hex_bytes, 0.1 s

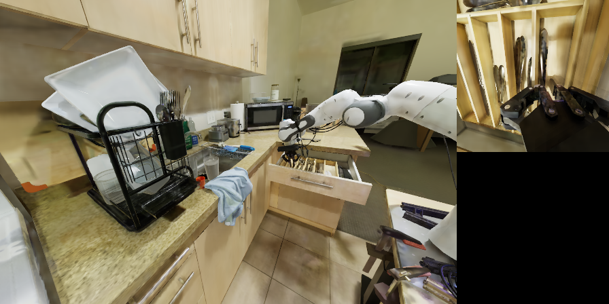R 461 511 972, 21 97 -13, -82 25 52, 17. Camera 382, -2 36 93, 100 5 0

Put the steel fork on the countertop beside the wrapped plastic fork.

8028047FB8017F4805FEC
